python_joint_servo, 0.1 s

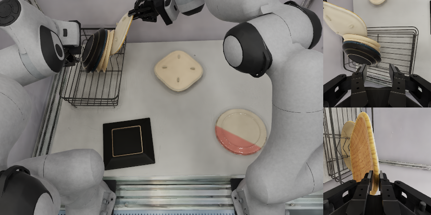R joints 16 37 9 -87 76 126 112, 663 143 283, 3 91 -41, 3 41 91, 11. L joints 12 -40 -7 -160 -18 144 63, 423 323 336, 44 -7 -89, -90 -1 -44, 42. Camera -154 5 973, 48 3 -87, -1 -100 -4
right.servo_j([0.280, 0.638, 0.148, -1.511, 1.324, 2.193, 1.952])
right.gripper.move(0.011)
left.servo_j([0.201, -0.700, -0.131, -2.785, -0.320, 2.522, 1.091])
left.gripper.move(0.042)

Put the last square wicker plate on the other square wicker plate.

right.servo_j([0.225, 0.514, 0.141, -1.644, 1.328, 2.145, 1.920])
right.gripper.move(0.000)
